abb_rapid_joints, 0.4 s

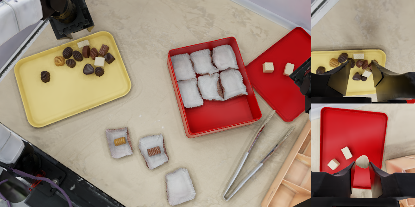R joints 13 135 116 -29 20 20, 585 -211 71, 67 -19 -72, -26 -96 1, 32. L joints 11 102 75 -41 -13 -40, 377 398 74, 29 29 -91, 80 -60 6, 52. Camera 153 -2 751, 22 14 -96, 53 -85 0
T_ROB_R: MoveAbsJ [13.3,135.1,115.8,-29.3,20.0,20.5], vmax, fine, tool0;
T_ROB_R: g_MoveTo 32.4;
T_ROB_L: MoveAbsJ [11.2,102.5,75.5,-41.2,-13.4,-39.8], vmax, fine, tool0;
T_ROB_L: g_MoveTo 51.5;

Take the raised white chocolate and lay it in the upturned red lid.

T_ROB_R: MoveAbsJ [13.2,135.8,113.0,-25.7,19.8,20.4], vmax, fine, tool0;
T_ROB_R: g_MoveTo 24.7;
T_ROB_L: MoveAbsJ [11.3,105.3,75.4,-41.1,-12.9,-39.8], vmax, fine, tool0;
T_ROB_L: g_MoveTo 51.9;
